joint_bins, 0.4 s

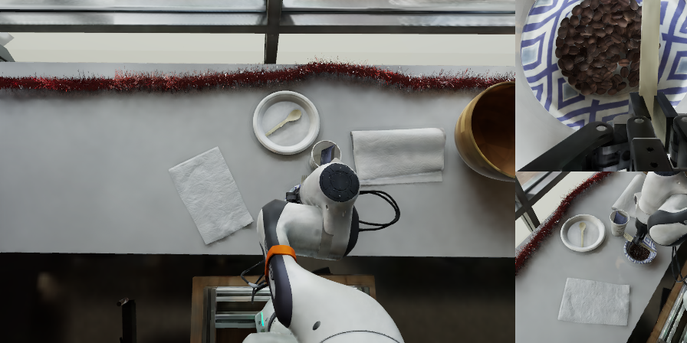R joints -8 -19 -1 -166 -1 148 -7, 340 -56 110, 0 0 -100, 2 100 0, 10. Camera 265 83 940, 19 0 -98, -1 -100 0

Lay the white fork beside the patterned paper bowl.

135 143 146 135 134 137 169 0
